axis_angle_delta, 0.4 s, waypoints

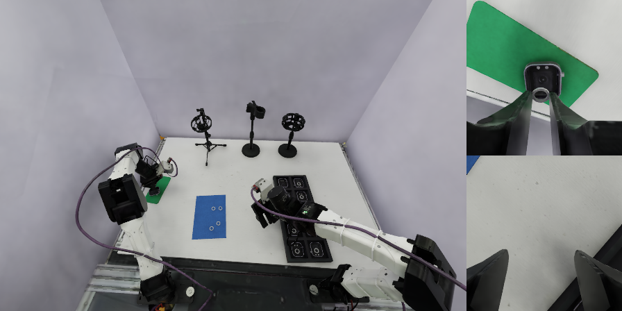R 249 -61 118, 54 44 -72, 63 -78 0, 63. L 423 452 60, 10 -27 -96, -94 -34 0, 16. Camera -77 43 832, 66 2 -75, 0 -100 -3

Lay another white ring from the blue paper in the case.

right position: 0.0 0.0 0.0; gripper: 6.4
left position: -0.5 0.3 -0.8; rotation: -0.90 0.07 -0.43 1.4; gripper: 1.1
